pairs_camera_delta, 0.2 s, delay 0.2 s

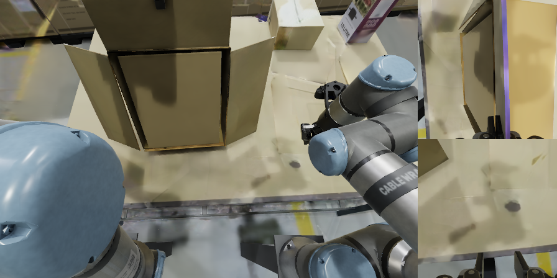R 330 6 659, -1 41 91, 100 4 -1, 36. L -113 -314 475, -1 45 89, -5 -89 45, 5. Camera 900, 1 -44 -90

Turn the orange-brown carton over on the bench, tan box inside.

R: position x=+26 y=-12 z=+3 rotation rx=-0.5 ry=+0.2 rz=+0.4 grip=+1 | L: position x=+16 y=+3 z=-4 rotation rx=+0.7 ry=+4.6 rz=+9.3 grip=-5
